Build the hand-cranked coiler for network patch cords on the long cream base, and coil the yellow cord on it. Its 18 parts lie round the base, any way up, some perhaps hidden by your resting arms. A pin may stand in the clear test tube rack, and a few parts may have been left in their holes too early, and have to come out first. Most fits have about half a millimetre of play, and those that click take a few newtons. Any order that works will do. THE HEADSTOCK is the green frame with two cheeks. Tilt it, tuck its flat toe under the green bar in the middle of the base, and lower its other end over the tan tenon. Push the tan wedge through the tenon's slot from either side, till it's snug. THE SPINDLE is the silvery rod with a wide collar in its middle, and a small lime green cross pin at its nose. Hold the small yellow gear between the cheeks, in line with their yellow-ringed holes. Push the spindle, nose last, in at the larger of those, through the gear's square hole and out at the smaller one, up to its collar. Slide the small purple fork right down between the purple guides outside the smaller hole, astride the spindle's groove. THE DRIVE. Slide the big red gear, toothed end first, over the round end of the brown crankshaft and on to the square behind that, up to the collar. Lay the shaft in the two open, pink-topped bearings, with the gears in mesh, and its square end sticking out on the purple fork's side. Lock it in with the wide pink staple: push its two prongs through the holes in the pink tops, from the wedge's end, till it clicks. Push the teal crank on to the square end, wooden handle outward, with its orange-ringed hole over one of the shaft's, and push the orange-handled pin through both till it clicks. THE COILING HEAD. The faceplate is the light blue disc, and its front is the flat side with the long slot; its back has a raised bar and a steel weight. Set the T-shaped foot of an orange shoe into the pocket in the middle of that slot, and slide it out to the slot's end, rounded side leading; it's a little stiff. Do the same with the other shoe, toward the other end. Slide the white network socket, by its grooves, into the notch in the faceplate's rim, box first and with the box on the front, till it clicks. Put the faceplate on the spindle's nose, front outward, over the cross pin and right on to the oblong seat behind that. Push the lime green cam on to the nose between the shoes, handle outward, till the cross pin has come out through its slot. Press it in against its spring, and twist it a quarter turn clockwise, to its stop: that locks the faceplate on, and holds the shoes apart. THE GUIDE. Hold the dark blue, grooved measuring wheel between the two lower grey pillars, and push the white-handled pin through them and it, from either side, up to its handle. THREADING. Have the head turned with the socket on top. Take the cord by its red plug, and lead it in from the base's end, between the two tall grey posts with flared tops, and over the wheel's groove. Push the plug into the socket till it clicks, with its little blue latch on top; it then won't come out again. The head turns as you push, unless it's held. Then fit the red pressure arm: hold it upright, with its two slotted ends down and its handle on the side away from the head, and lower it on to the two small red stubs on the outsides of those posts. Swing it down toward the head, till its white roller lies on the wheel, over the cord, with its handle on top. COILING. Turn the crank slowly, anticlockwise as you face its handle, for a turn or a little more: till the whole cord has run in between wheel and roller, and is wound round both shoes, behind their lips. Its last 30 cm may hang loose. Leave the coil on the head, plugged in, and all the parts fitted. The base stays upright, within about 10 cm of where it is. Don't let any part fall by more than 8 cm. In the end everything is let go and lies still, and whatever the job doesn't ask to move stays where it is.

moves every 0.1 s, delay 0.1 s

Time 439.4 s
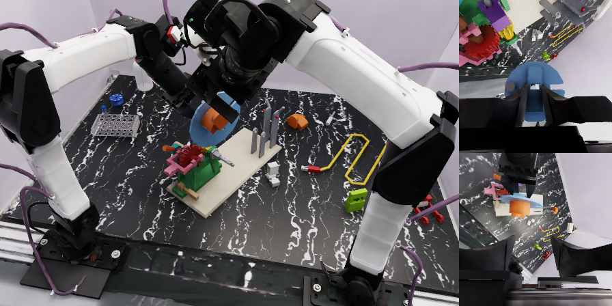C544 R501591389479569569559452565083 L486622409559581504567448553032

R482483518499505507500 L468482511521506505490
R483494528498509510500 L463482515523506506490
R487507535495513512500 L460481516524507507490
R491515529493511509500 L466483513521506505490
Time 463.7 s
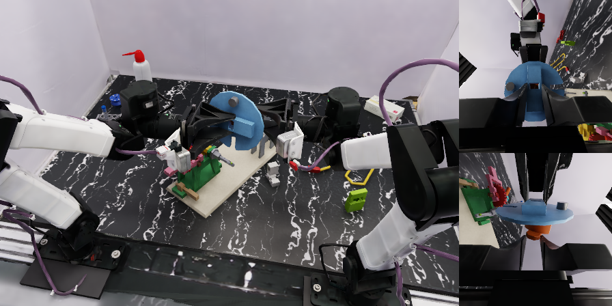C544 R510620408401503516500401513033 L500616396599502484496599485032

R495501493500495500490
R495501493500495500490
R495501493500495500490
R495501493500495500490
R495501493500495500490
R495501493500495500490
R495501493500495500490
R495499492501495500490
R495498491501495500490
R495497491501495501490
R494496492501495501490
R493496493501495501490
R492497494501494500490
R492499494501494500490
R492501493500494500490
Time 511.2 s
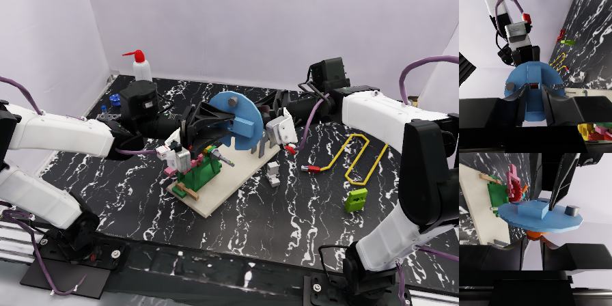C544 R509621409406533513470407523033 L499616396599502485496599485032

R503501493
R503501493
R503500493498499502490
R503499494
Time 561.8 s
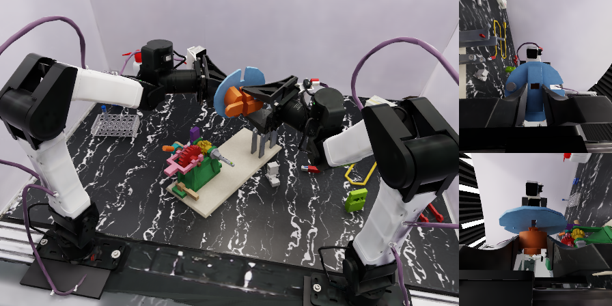C544 R506614419423488563494599512062 L503614427598508519509401493032

R491501498499496500490 L501501497
R492501497499496500490 L501501495
R493501496499496500490 L502501494
R494501496499496500490 L502501494
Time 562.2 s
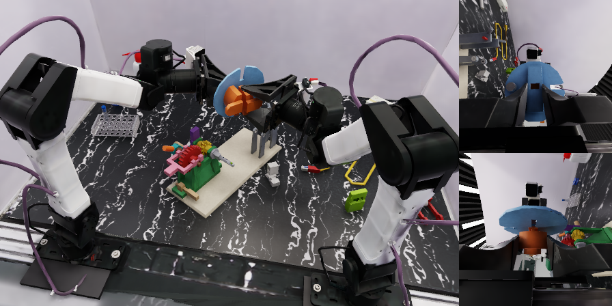C544 R505614420423488562494599512062 L502614428598508521510401493032

R494501496500496500490 L502501494
R493501496499496499490 L502501494
R493501495500496499490 L502501494
R493501495499496499490 L502501494
R493501496499496499490 L502501494
R493501496499496499490 L502501494
R494500496499496499490 L502501494
R494501496499497499490 L502501494
R494501496499497499490 L502501494
R495500502 L502501494
R497499508500498500490 L502501494
R497499510 L502501494
R495500506 L503501492500503500490
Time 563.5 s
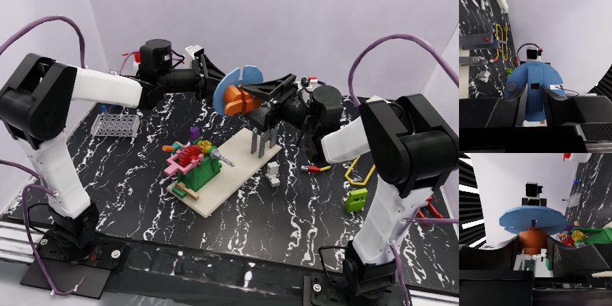C544 R505614422422488561494599511062 L501614429597508523510401493032

R494501501500498500490 L505501489500505500490
R493501498 L505501487500505500490
R493500498 L505500487500506500490
R495499499 L505500487500506500490
R495498499501498500490 L505500487499506500490
R497497500 L505500487499506500490
R499497501501500500490 L506500487499506500490
R498498500500499500490 L505500487500506500490
R495499499 L505501487500506500490
R494499499 L505500487500506500490
R495499499 L505500487499506500490
R496499500 L505501487499506500490
R496499500 L506500487499506500490
R496499500 L505500487500506500490
R496499500 L505500487500506500490
R496499500 L505501487500506500490
R496499500 L505500487499506500490
R496499500 L505500487499506500490
R496499500 L506500487499506500490
R496499500 L505500487500506500490
R496499500 L506500487500506500490
R496499500 L505501487500506500490
R497499500 L505501487499506500490
R497498500 L505500487499506500490
R499499496500498500490 L506500487499506500490
R500499493 L506500487500506500490
R500499493500497501490 L505500487500506500490
R500499489499496501490 L505500487500506500490
R501500487499496501490 L505501487499506500490
R502500486499496501490 L505500487499506500490
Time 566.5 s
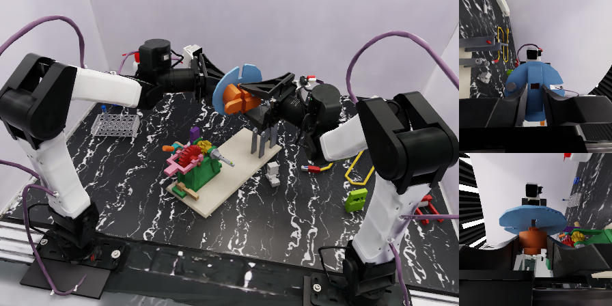C544 R505614422422488561493599511062 L501614429597508523510401493032

R503501484499496501490 L505500488499505500490
R505501482499496501490 L505501488500505500490
R504501483499497501490 L504500489500505500490
R503501485499497501490 L502500491500504500490
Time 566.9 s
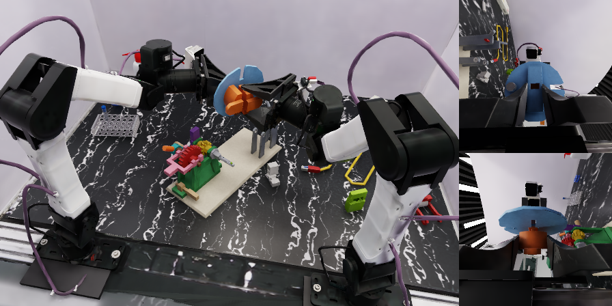C544 R505614421421488560493599510062 L502614428597508522510401493032

R501501487 L501500493500504500490
R501501488 L500500494500503500490
R501501489 L500500497
R502502490 L497500504
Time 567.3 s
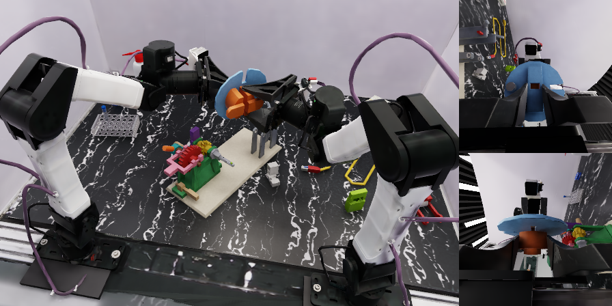C544 R506614420420488559492599510062 L503614425598508517510401493032

R501501490 L497500504
R501501491 L497500504
R501501494 L497499507501497500490
R500501496 L497499509501496500490
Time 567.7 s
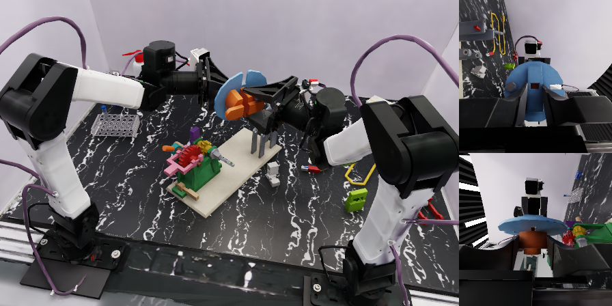C544 R506614418420488559492599509062 L504615423599508514509401494032

R500500497 L497499510501495500490
R500500498 L497498510501495499490
L497499510501495499490
L497498510501495499490
R499500498 L498498510501495499490
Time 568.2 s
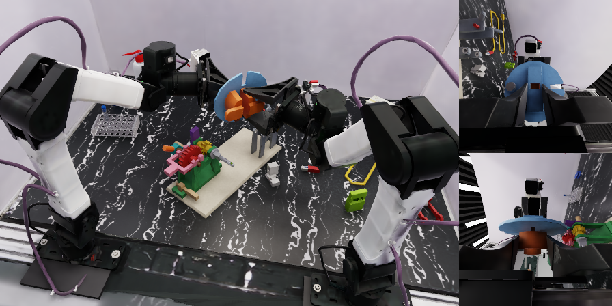C544 R506615418420488559492599509062 L504615423599508513509401494032

R499499498 L499498509501495500490
R499499498 L499498508501496500490
R499499498 L499498508501496500490
R499500498 L499498507501496500490
R499500498 L499498507501496500490
R499499498 L499498507501497500490
R499500498 L499498506501497500490
R499500498 L499498506501497500490
R499499498 L499498506501497500490
R499500498 L499498506501497500490
R499499498 L499498505
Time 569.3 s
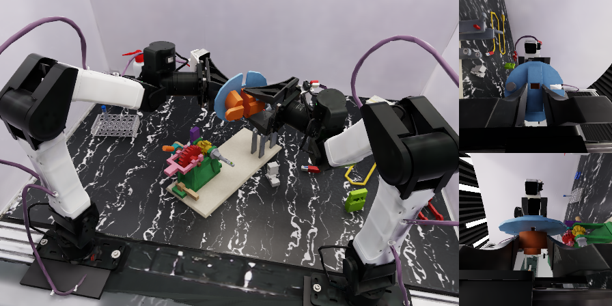C544 R506614418421488560491599509062 L504615423599508514509401493032

R499499498 L499498505
R499500498 L499498505
R499500498 L499499505
R499500498 L499499505
R499500498 L499499505
R499500498 L499499504
R499500498 L499499504
L499499504
L499499504
L499499504
L499499504
R500501496 L499499504
R501501493 L499499504
R501502490 L499499504
R501503489 L499499504
R501503491 L498500506
R500503493 L497500507
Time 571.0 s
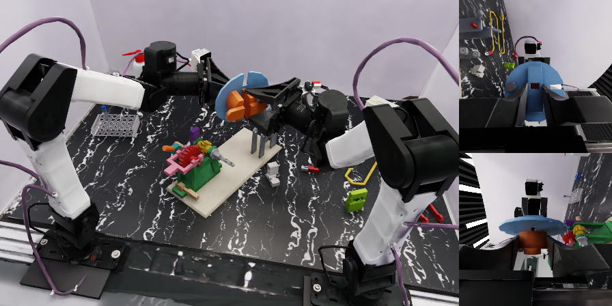C544 R507614417421488561491599509062 L504615422599508513509401493032

R499503494 L497500508
R499503494 L497500508
R499503494 L497500508
R499503494 L496500508
R499503494 L497500508
R499503494 L497500508
R499503494 L497500508
R499503494 L496500508
R499503494 L496500508
R499503494 L497500508
R499503494 L497500508
R500503491 L496500508
R502503488 L496500508
R502503488 L497500508
R501502490 L496500509500497499490
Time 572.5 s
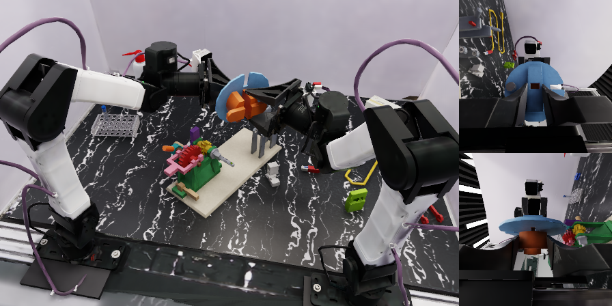C544 R508614416422488561491599509062 L505615422599509513509401493032

R500502492 L494500511500496499490
R499503492 L494500512500496499490
R499502492 L494500512500496499490
R499502492 L494500512500496499490
R499502492 L494500512500496499490
R499502492 L494500512500496499490
R499502492 L494500512500496499490
R499503492 L494500512500496499490
R499502492 L494500512500496499490
R499502492 L494500512500496499490
R499502492 L494500512500496499490
R499502492 L494500512500496499490
R498503492500497499490 L494500512500496499490
R497503491500497499490 L494500512500496499490
R496503494500497499490 L494500512500496499490
R495503497500496499490 L494500512500496499490
R495503497500496499490 L494500512500496499490
R495503497500497499490 L494500512500496499490
R495503497500496499490 L494500512500496499490
R496503497500497499490 L494500512500496499490
R496503498500497499490 L494500512500496499490
R496503498500497499490 L494500512500496499490
R496503498500497499490 L494500512500496499490
R496503498500497499490 L494500512500496499490
R496503498500497499490 L494500512500496499490
R496503498500497499490 L494500512500496499490
R496503498500497499490 L494500512500496499490
R496503498500497499490 L494500512500496499490
R496503498500497499490 L494500512500496499490
R496503498500497499490 L494500512500496499490
R500500512500502501490 L493500511500497499490
R503498524499506502490 L492500511
R503498525500507503490 L492500510
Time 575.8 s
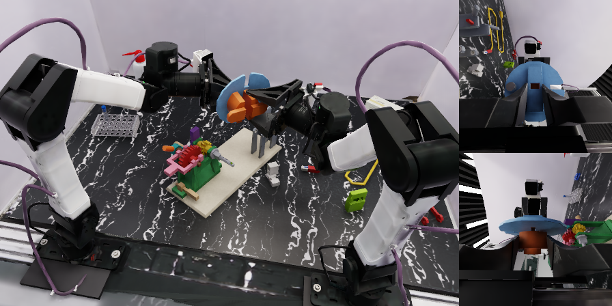C544 R508614416422487561491599509062 L505614422599508513509401493032

R502499521499505502490 L493500509
R503501513499504502490 L494501505
R503501509500500500490 L495501503
R504501509500496500490 L495501503
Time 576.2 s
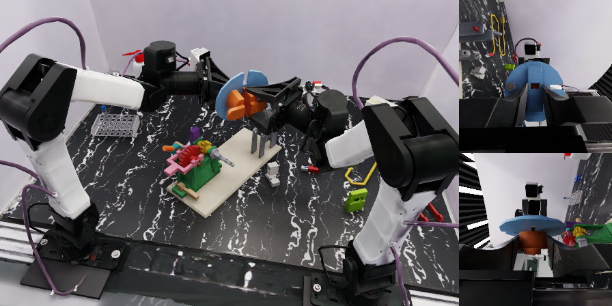C544 R507614418423487562491599509062 L504614423598508515509401493032

R507501512501496500490 L496501503
R509501515501495499490 L496501502
R510501516500502500490 L496501502
R509501516499507501490 L496501501
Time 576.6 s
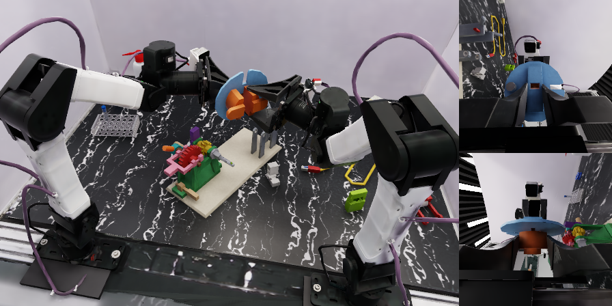C544 R509614420420487558491599509062 L504614424598508516509401492032

R507502511499508502490 L497502500
R507502509498509502490 L497502500
R507503506499503501490 L498502499
R508503504500498500490 L498503498
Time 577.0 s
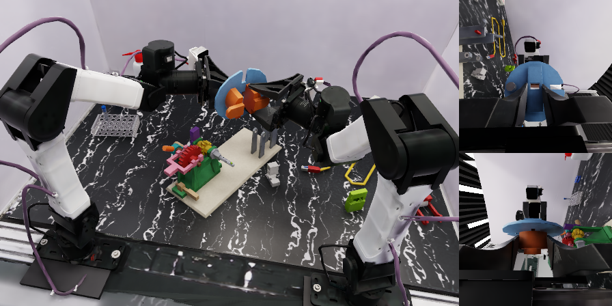C544 R509614421422487561490599509062 L503614425598507517509401492032

R510503507500497499490 L498503498
R512503510 L498503499
R512503513500498499490 L498503500
R513503515500503500490 L498503500
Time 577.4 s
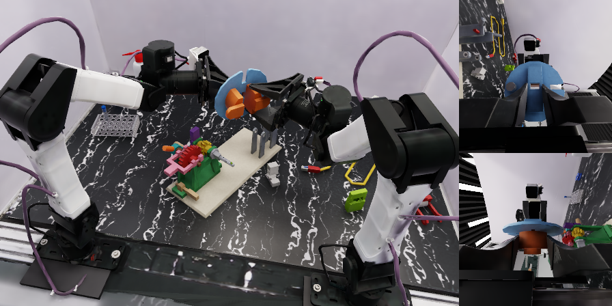C544 R510614421419487558490599509062 L504614424598507517509401492032

R515503516499508501490 L498503499
R515504513499510501490 L498503499
R515504511499511502490 L498503499
R514504509499507501490 L498503500498501501490
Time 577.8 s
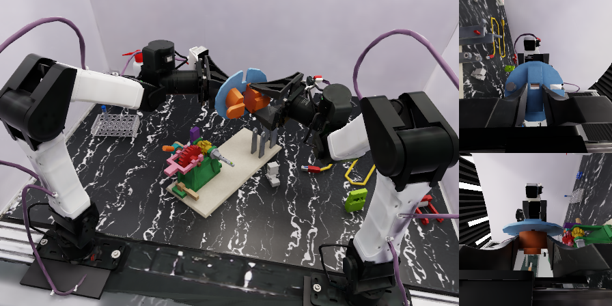C544 R510613421419487557490599509062 L504614425598507517509401492032

R513504508499503500490 L498503502
R512504508 L498503502
R512504509 L498503502
R511504509 L498503502
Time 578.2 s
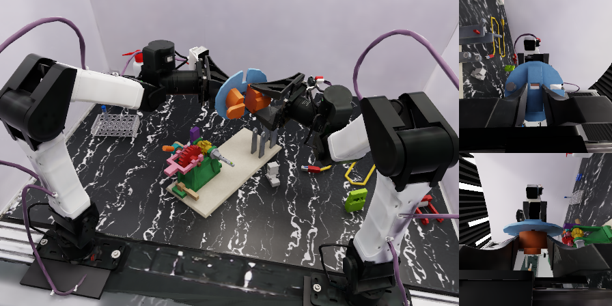C544 R510614421420486558490599510062 L504614424598507517509401492032

R510504508 L498503502
R510504508 L498503502
R510504508 L498503502
R510503508 L498503502
R510504508 L498503502
R510504508 L498503502
R510504508 L498503502
R510504508 L498503502
R509504508 L498503502
R510504508 L498503502
R509506513499510497490 L498503500
R509508518498517495490 L498503498498502501490
R507506514498516496490 L498503498498502501490
R504504507499512497490 L499503497498502501490
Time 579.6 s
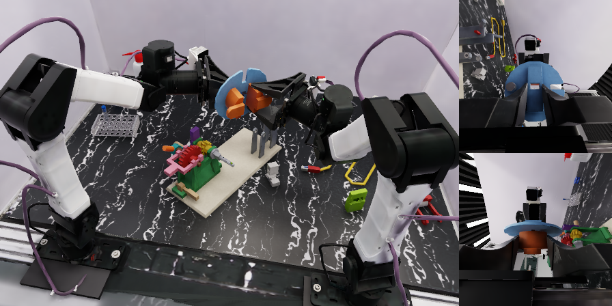C544 R511614422423488562493599510062 L503614425598507517509401492032

R504504505500505498490 L499503496498503501490
R505504504501499498490 L500504496498503501490
R506504507501497498490 L500504496498503501490
R508504511501496498490 L500504496498503501490
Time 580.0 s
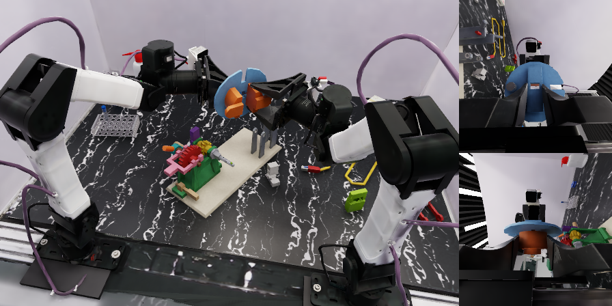C544 R511614421423489563493599510062 L503614425598507517509401492032

R508503514500502499490 L500503498
R508503516500509500490 L500503498
R506503512499511500490 L500503497498502500490
R505503509499510500490 L500503497498502500490
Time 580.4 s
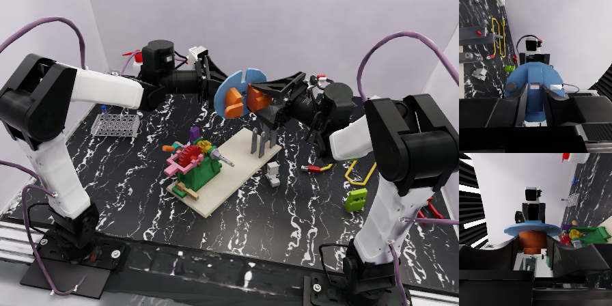C544 R511614422422489561494599510062 L503614425598507517509401492032

R505504506499510500490 L500503496498502500490
R503504503500504499490 L501503498
R502504502501498498490 L501503500499500500490
R502504503501498498490 L501503501
